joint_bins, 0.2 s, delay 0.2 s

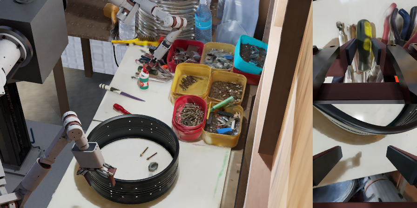R joints 131 -50 -102 -118 55 125 -55, 389 -400 144, 26 1 -97, 97 -1 26, 78. L joints -116 -58 132 -103 -65 119 137, 348 390 31, -48 -3 -88, 13 99 -10, 28. Camera 833 -1424 1559, -17 71 -68, 97 24 0

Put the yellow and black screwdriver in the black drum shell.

128 128 128 128 128 128 128 253 126 130 125 113 117 137 113 0
